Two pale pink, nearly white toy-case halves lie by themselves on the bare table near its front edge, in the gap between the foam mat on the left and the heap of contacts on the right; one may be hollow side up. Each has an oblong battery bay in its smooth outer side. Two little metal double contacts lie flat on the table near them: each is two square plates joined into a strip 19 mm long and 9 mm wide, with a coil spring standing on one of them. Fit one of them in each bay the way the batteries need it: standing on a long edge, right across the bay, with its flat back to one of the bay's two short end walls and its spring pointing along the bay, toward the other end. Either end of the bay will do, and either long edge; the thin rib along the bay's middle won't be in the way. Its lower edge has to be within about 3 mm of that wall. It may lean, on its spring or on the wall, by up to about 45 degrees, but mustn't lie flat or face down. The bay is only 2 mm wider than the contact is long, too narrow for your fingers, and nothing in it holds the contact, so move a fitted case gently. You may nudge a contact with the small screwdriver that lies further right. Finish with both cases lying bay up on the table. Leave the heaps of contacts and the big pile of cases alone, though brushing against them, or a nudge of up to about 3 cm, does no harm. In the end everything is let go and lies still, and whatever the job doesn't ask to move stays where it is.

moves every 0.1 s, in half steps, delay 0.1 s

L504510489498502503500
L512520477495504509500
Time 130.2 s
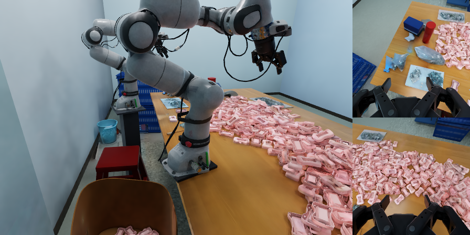C521 R607534470543587523547501412090e466493414 L479535703543587523549499413090e353493618

L525544447490510520500
L540564422487514529500
L559588391481520540500
L571602375476520548500
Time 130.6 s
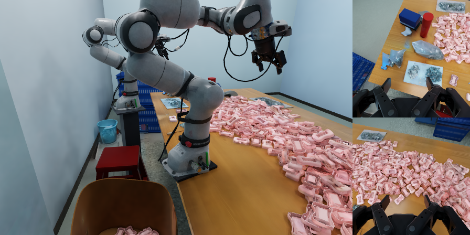C521 R607534470543587523547501412090e466493414 L481542696536591519544501410090e355490620

L577610364474522554500
L583610363475522557500
L584610364477522561500
L587612363479522562500
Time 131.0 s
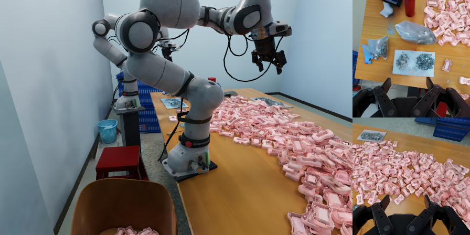C521 R607534470543587523547501412090e466493414 L490561674510599505531501405090e372476632

L587612363481522563495
L588612362481522563495
L586612361483522562492
L587614359485520563500
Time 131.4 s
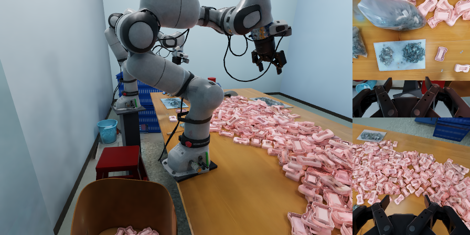C521 R607534470543587523547501412090e466493414 L499576657484599499519502402085e399466641

L586612361488520563493
L586612365492520563500
L583608382496518556493
L578604393501516549500
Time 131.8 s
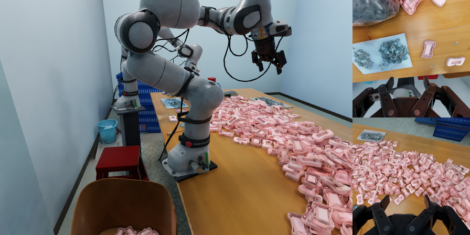C521 R607534470543587523547501412090e466493414 L509595633452588496506499400078e439472648

L570592414503512534500
L562580428504508524500
L549560446504504512500
L539544458506502506500
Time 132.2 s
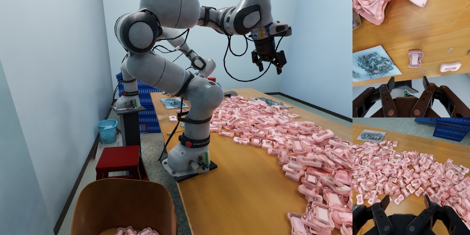C521 R607534470543587523547501412090e466493414 L517609621440580498501498400075e462486649

L529526475505502503500
L521514485506500501500
L515502495
L510498499507500500500
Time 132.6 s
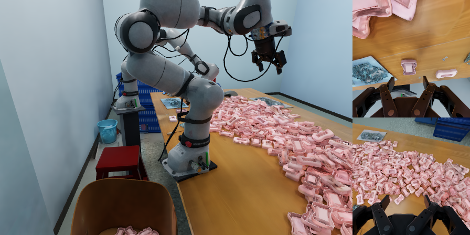C521 R607534470543587523547501412090e466493414 L520615615438579498500498400075e469492647

L508494502506502501500
L505494503506502501500
L505494503
L505496503
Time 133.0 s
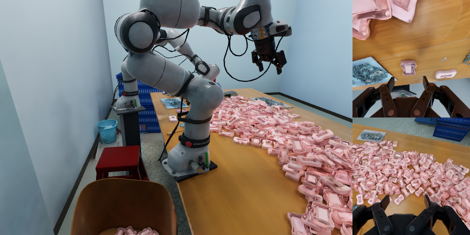C521 R607534470543587523547501412090e466493414 L521615615438579498500498400075e469493647

L503498502
hold
hold
hold
